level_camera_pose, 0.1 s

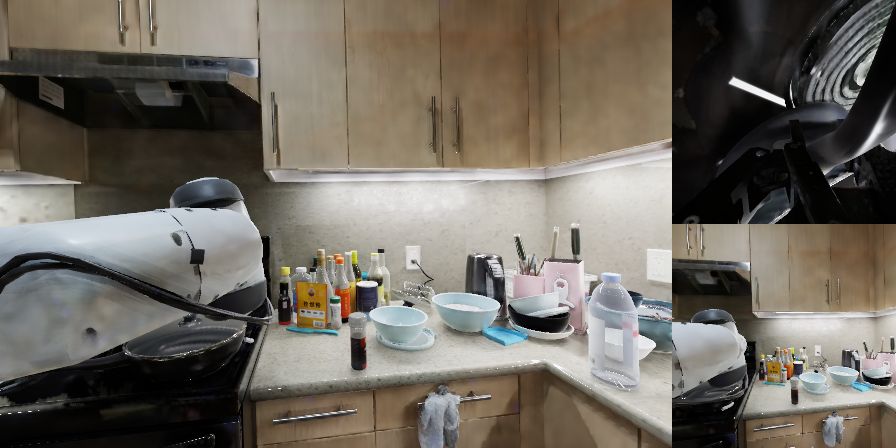R -709 266 715, -65 76 -1, -49 -43 -75, 30. Camera 396, 0 1 100, 100 3 0
R323567429435576499451457425030

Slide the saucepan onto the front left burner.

R325560418432571483475455414000
